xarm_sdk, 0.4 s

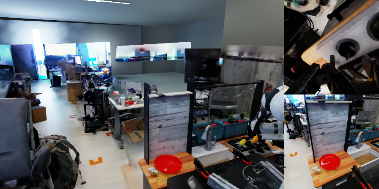R 510 -630 28, 15 -37 -92, 66 72 -18, 51. Camera -240 619 691, 92 -30 -24, -31 -95 0
arm.set_servo_cartesian([509.9, -630.2, 27.7, -168.8, 20.9, 141.5])
arm.set_gripper_position(498)

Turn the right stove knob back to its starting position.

arm.set_servo_cartesian([512.6, -635.8, 19.2, -168.2, 22.0, 142.1])
arm.set_gripper_position(499)
